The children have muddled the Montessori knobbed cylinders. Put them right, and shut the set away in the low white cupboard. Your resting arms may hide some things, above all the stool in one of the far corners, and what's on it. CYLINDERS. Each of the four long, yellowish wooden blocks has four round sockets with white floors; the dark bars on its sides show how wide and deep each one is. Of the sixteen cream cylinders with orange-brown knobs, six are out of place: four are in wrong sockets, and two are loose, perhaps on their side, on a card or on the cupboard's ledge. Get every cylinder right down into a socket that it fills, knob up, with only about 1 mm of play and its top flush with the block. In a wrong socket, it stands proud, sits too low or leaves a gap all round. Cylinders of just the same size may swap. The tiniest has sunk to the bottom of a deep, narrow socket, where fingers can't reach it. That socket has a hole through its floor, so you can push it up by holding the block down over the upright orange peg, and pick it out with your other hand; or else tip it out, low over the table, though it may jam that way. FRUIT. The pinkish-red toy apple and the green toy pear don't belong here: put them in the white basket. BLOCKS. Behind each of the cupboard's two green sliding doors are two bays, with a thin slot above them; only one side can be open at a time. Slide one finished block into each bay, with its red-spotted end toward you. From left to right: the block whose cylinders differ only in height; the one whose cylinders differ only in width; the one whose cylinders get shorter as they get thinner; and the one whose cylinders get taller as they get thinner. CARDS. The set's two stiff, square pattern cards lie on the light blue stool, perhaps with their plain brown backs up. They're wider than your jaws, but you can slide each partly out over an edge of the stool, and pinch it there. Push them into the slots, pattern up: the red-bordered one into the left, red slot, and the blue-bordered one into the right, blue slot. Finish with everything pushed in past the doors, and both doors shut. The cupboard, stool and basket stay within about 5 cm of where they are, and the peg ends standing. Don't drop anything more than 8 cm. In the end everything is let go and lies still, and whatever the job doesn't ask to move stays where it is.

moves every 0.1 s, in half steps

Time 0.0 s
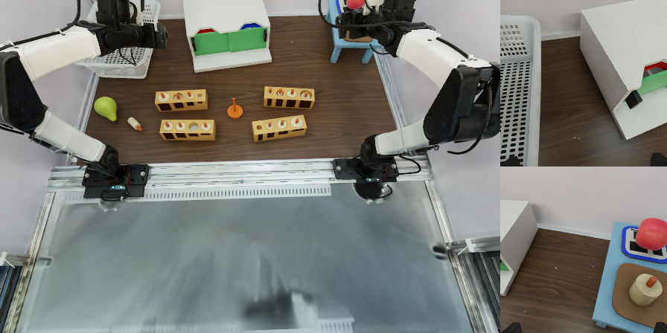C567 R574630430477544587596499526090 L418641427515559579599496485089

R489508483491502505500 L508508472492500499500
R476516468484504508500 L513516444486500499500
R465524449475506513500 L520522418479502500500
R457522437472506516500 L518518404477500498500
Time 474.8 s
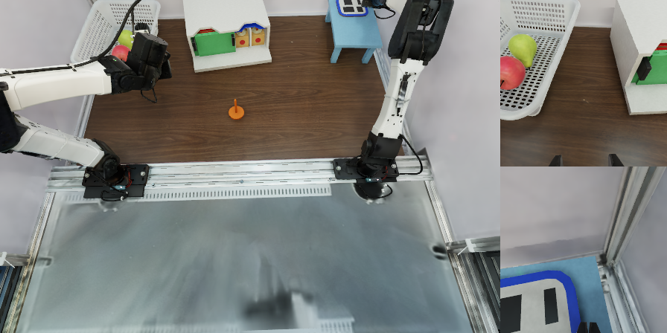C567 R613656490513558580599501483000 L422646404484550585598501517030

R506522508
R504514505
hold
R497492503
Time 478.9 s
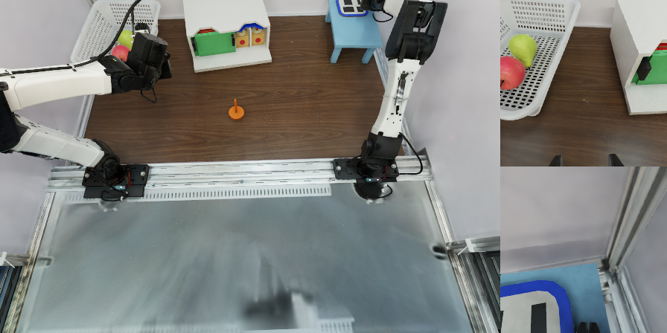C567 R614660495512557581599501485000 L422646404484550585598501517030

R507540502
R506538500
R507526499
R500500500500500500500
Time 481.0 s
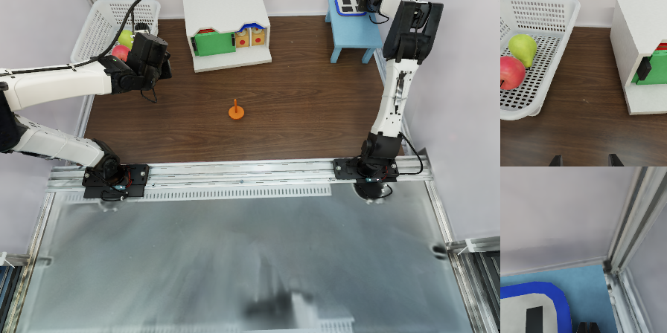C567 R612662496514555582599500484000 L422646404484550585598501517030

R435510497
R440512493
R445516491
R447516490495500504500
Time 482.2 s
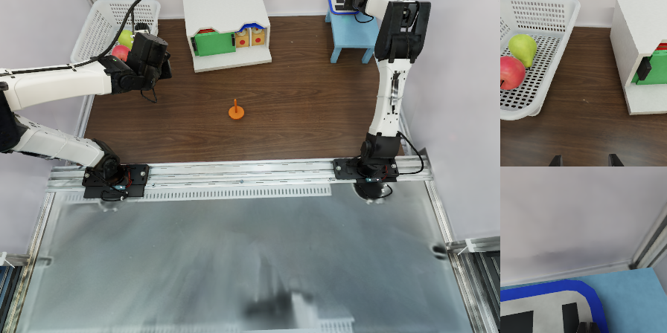C567 R600661498515553584599499483000 L422646404484550585598501517030

R470520483491498505500
R472520482491498505500
R472520482491498505500
R472520482491498505500
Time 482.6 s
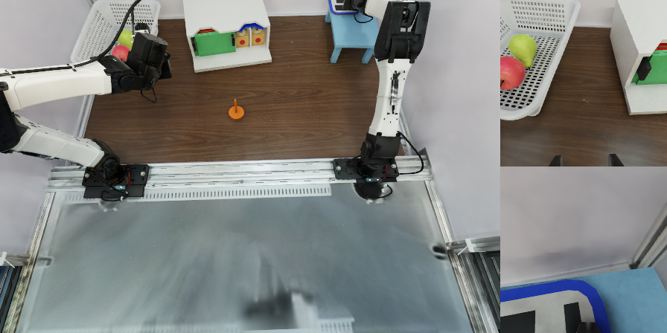C567 R600661498515552584598500483000 L422646404484550585598501517030

R475518482490498503500
R476518484490498503500
R483518486491498502500
R493518488491498502500
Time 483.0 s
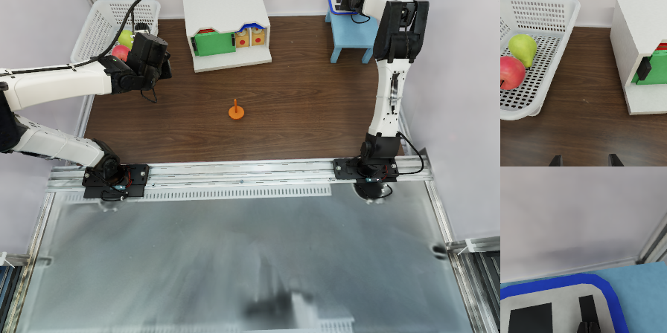C567 R597661497514553584599501483000 L422646404484550585598501517030

R499518490493498501500
R501518492493498501500
R501518492493498501500
R500516497493498501500
R500514500493498501500
R500514500493498501500
R500514500493498501500
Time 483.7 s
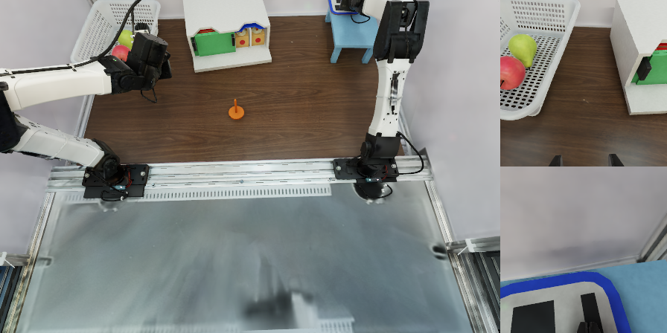C567 R596661497513554583599501483000 L422646404484550585598501517030

R501514502
R501514502
R503514503
R503516503
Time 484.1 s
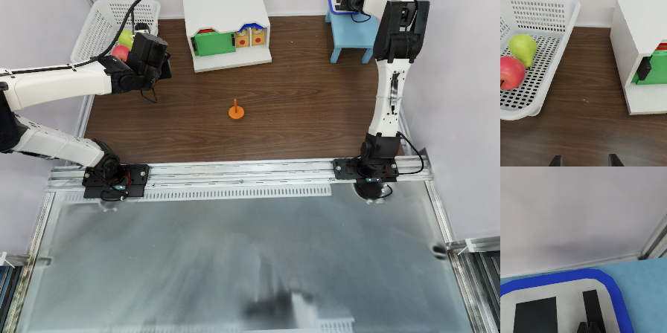C567 R596661496512556582599501484000 L422646404484550585598501517030

R504514505
R504514505
R504514505
R505514503
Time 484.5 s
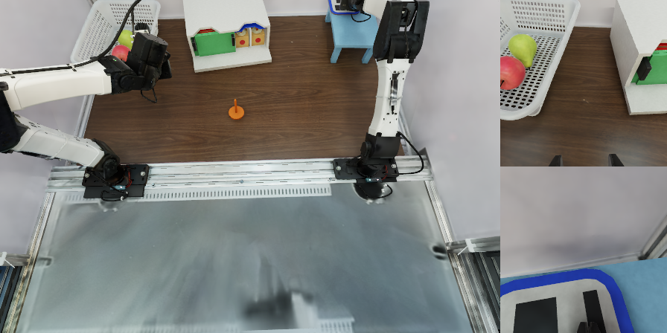C567 R596661497512556582599501484000 L422646404484550585598501517030

R504514502
R504514502
R504514499
R504514499
R504514499
R504514499
R504516499
R504516499
R504516499
R504514499
R504516499
R504516499
R504514499
R504514499
R504516499
R504514499
R504514499
R504514499
R504514499
R504516499
R504514499
R510494499
R516476500
R516440500
R516404500
R525396502506492498500
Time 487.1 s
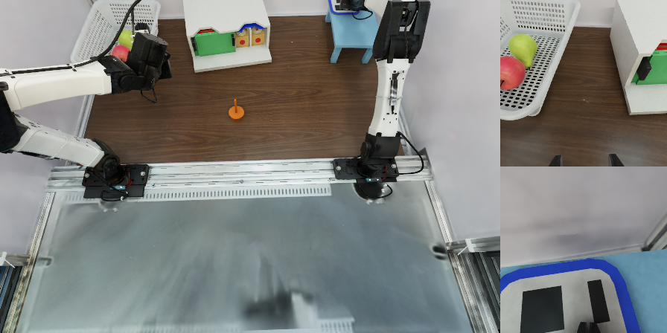C567 R594661494509563577599502486000 L422646404484550585598501517030

R538386508512484495500
R547402510517472496500
R564414511520462496500
R567430517526464497500
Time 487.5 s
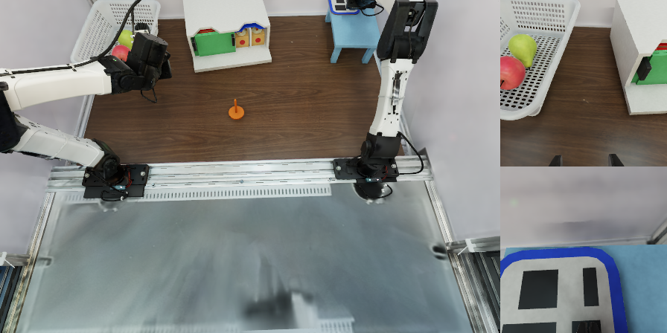C567 R598661491497569572600505499000 L422646404484550585598501517030

R556436521529468494500
R539436528533476493500
R524446529532484491500
R521452532532490491500
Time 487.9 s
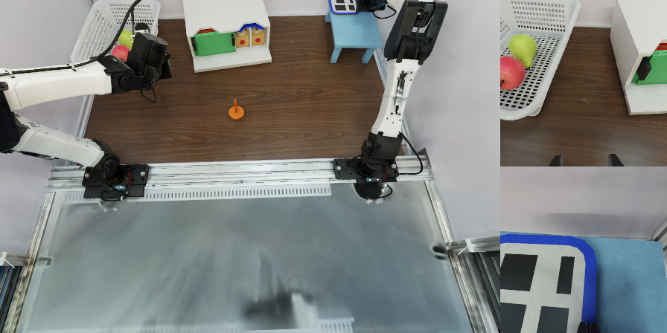C567 R603662490488569572599507510000 L422646404484550585598501517030

R524452535534496490500
R526456531529498491500
R529462528526500491500
R532468523524502491500
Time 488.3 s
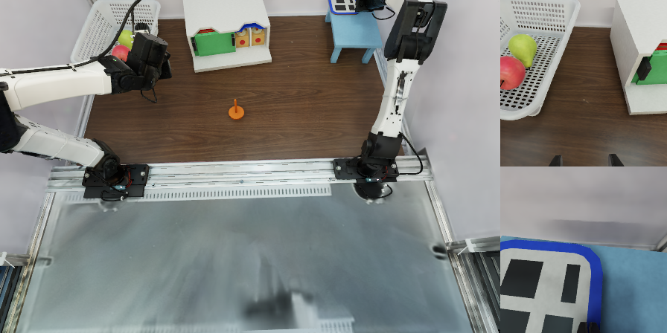C567 R602662492486566574599507513000 L422646404484550585598501517030

R534474521522502492500
R535474520521504490500
R535474517518504490500
R534474516516504492500
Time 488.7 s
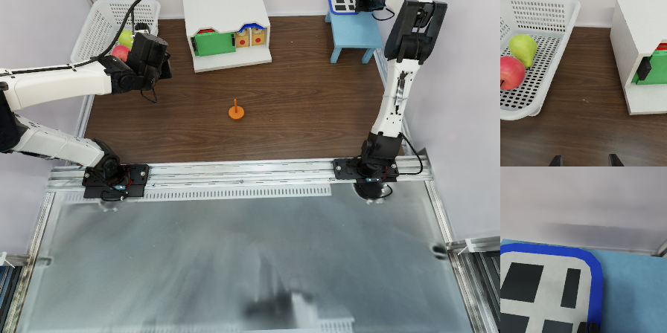C567 R602662492485564576599506514000 L422646404484550585598501517030

R534474516516506492500
R534474516516506492500
R534474516516506492500
R533474514515506493500
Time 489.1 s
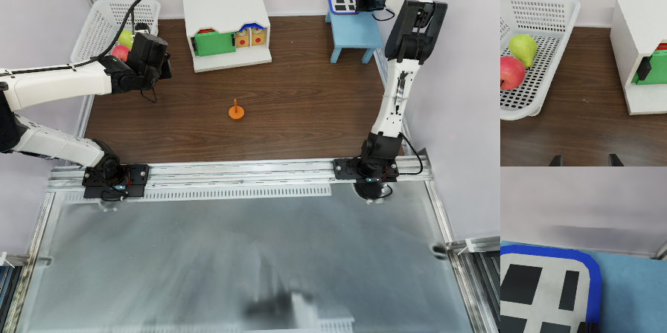C567 R602662493485562577599506515000 L422646404484550585598501517030

R529474512512506493500
R526474509512506493500
R523474509510504494500
R518476509509504495500
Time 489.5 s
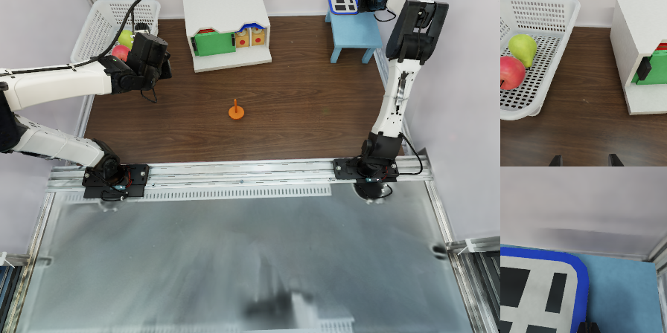C567 R605662494488561578599504513000 L422646404484550585598501517030

R509476505507502496500
R498474507507500499500
R488474507507496499500
R486472509508496501500
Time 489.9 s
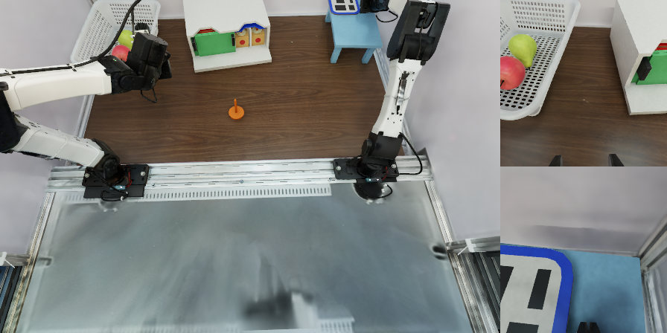C567 R608662493490561578599502511000 L422646404484550585598501517030

R486472509508496501500
R489472509507498499500
R492476506506498500500
R494478505
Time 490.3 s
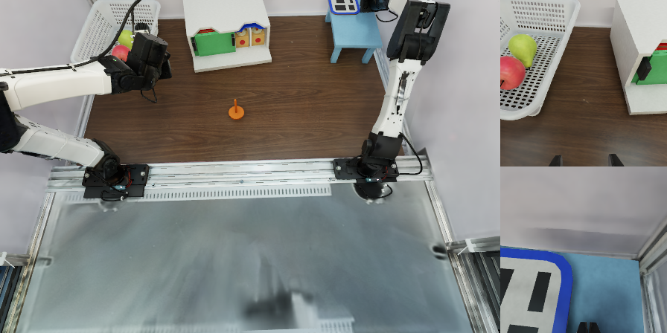C567 R608662494490561579599502511000 L422646404484550585598501517030

R494478505
R494478505
R495478504
R495480504
R496486501
R496490501
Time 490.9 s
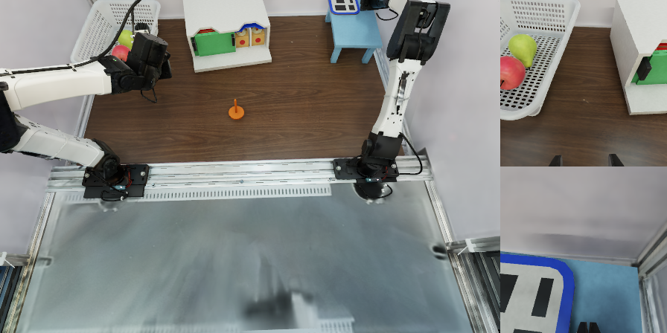C567 R608660494490559580599502511000 L422646404484550585598501517030

R497494500
R499494498
R500494497
R500496497
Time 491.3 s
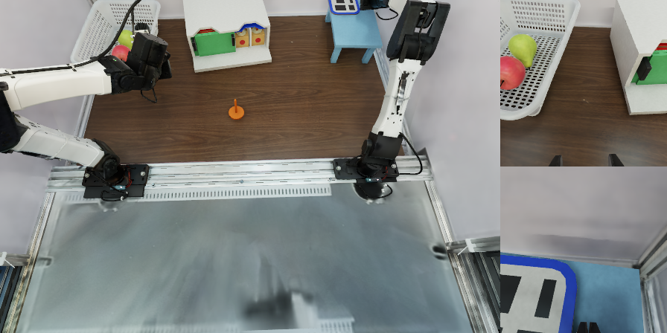C567 R607659495489559580599502512000 L422646404484550585598501517030

hold
hold
R502508499
R502510499
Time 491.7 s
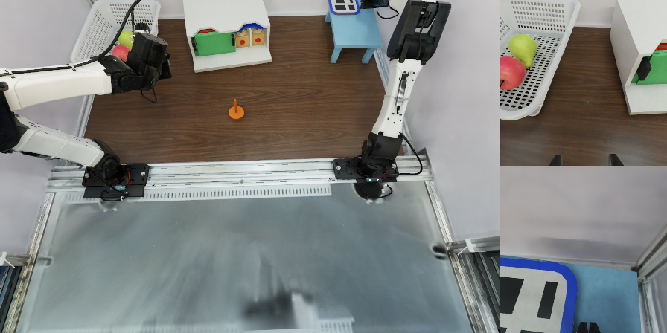C567 R607658495489558581599502512000 L422646404484550585598501517030

R502508499
R501510504
R501512510
R502512514
R501520520
R501538517494500500500
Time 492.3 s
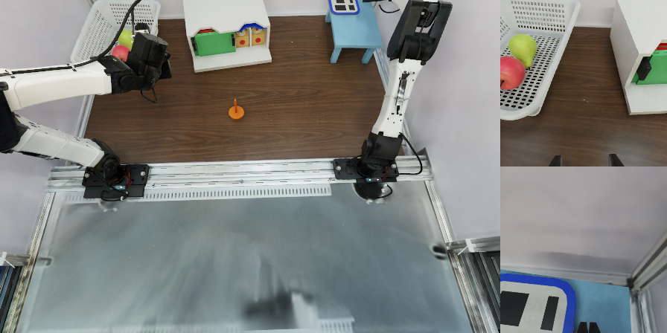C567 R608651497490554583599500512000 L422646404484550585598501517030

R499566511490500501500
R500590503486500502500
R498594501484502503500
R500590500486502502500
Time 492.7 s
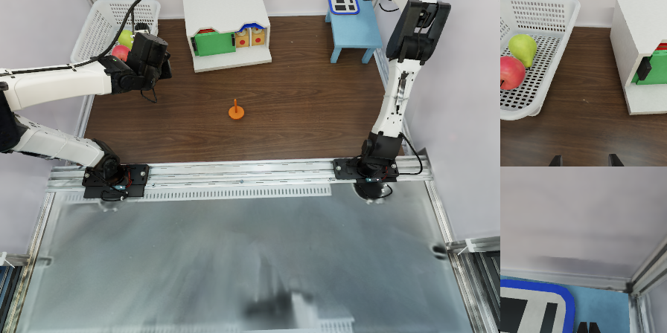C567 R608651498490554584599500512000 L422646404484550585598501517030

R500590500486502502500
R500592500486502502500
R500594500486502502500
R500596500486502502500
R502598499486502502500
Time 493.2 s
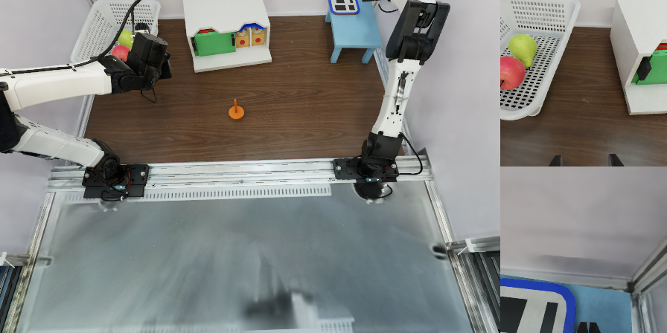C567 R607652498490554583599500512000 L422646404484550585598501517030

R502598499486502502500
R502594499488502502500
R502590499488502502500
R502586499488502502500
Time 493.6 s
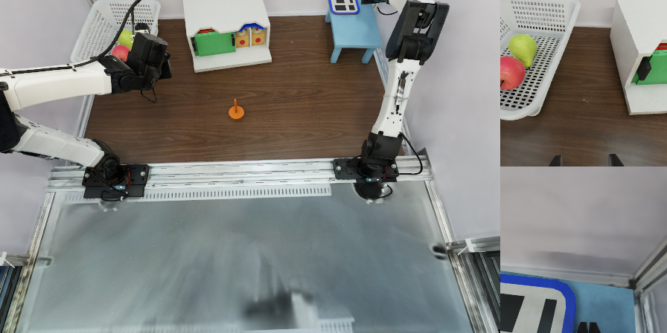C567 R607655498490555583599500512000 L422646404484550585598501517030

R502578499488502502500
R503574500488502502500
R502576499488502502500
R502574499488502502500
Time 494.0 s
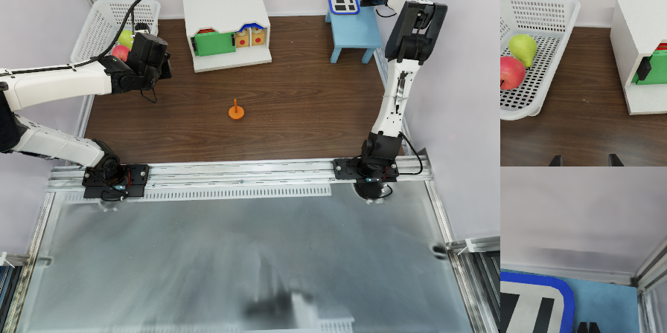C567 R607659498489556582599501512000 L422646404484550585598501517030

R500556497490502501500
R502524499
R500510497
R500510497
R500510497
R500510497
R500500500500500500500
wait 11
R490504501
R477508501
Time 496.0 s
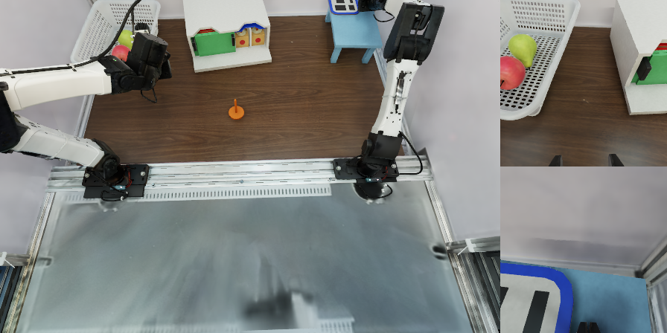C567 R607663498490557581599501512000 L422646404484550585598501517030

R466508500
R457508499
R456508498
R465508493
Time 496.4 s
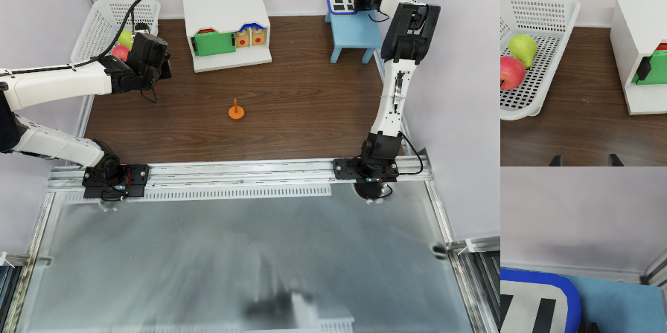C567 R604663500491555583599499511000 L422646404484550585598501517030

R465510490494498502500
R468510490494498502500
R467510489494498502500
R463510487493496504500
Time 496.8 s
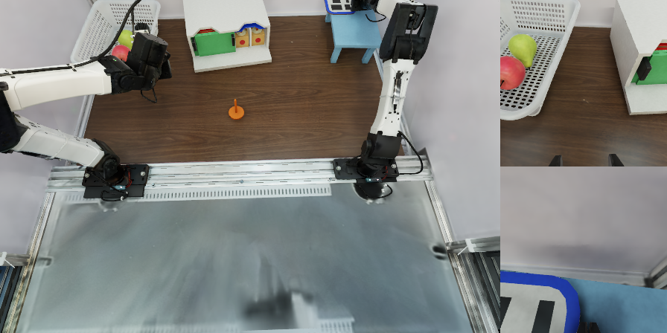C567 R602663500492555583600499510000 L422646404484550585598501517030

R460510487493496504500
R463510484493496504500
R467510483491496502500
R472510482491496502500
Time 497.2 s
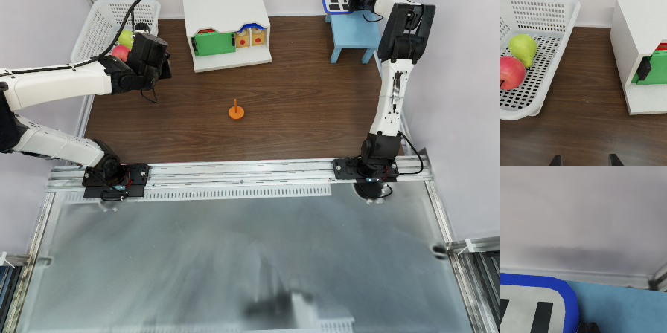C567 R600663501493554584600499509000 L422646404484550585598501517030

R475510482490494503500
R476510481490494503500
R476510481490494503500
R476510481490494503500
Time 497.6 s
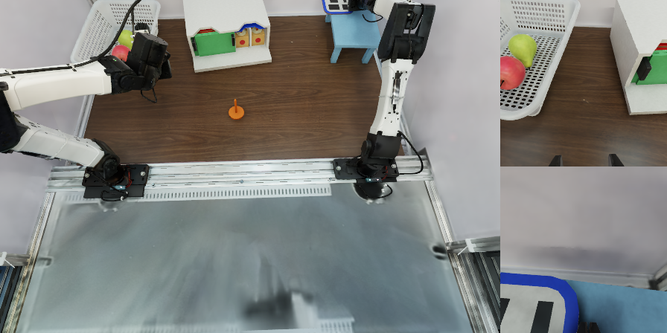C567 R599663500493554584600499509000 L422646404484550585598501517030

R479510484490494503500
R484510487493496504500
R492510491493498504500
R494510490493498504500
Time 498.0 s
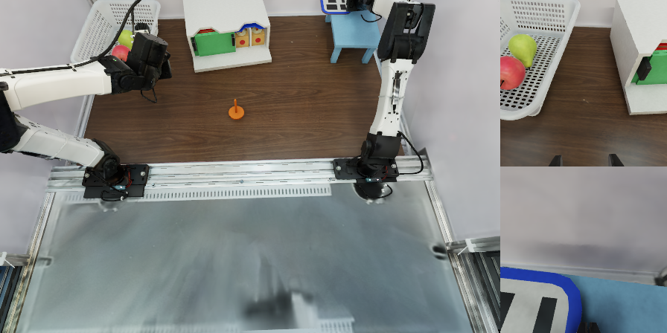C567 R597663499492555583599499510000 L422646404484550585598501517030

R495508491494498502500
R495508494494498502500
R496508495
R499506496
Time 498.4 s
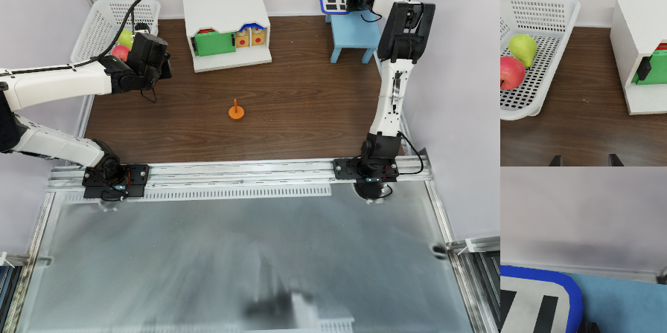C567 R597663499491556583599500511000 L422646404484550585598501517030

R499506496
R494506500
R491506502
R491506502
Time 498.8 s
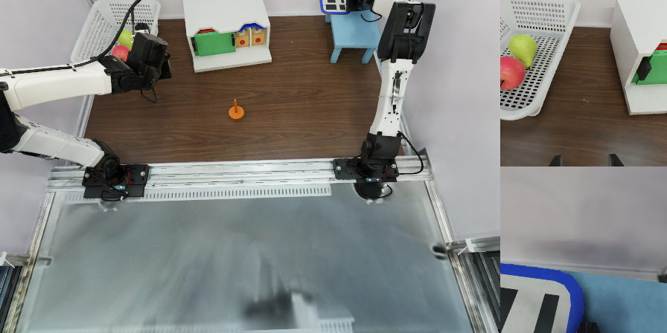C567 R597663499491556582599501511000 L422646404484550585598501517030

R493506504
R495506504
R497506505
R497506505
R497506505
R497506505
R497506505
R497506503
R496506501
R496506501
R496506501
R496506501
R496506501
R496506501
R496506501
R496506501
R496506501
R496506501
R496506501
R496506501
R496506501
R496506501
R496506501
R496506501
R496506501
R496506501
R496506501
R506490500
R516472500
